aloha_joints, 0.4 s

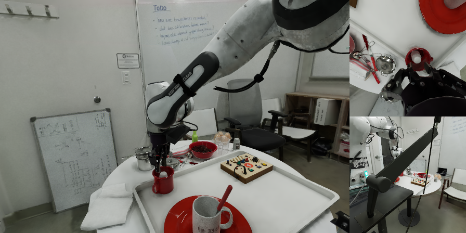R joints 10 69 15 -67 -19 135 -6, 700 263 105, 3 0 -100, -58 81 -1, 43. Camera 119 489 480, 86 -44 -26, -47 -88 -4
[0.183, 1.204, 0.255, -1.172, -0.340, 2.357, -0.100, 0.51]

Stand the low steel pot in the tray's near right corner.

[0.093, 1.119, 0.260, -1.231, -0.310, 2.341, -0.037, 0.51]
